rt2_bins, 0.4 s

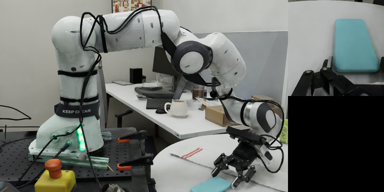R 468 -1 10, -75 -43 -49, -50 86 1, 78. Camera 118 -830 486, 9 98 -20, 100 -10 0

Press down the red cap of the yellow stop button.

0 126 126 156 127 127 123 0
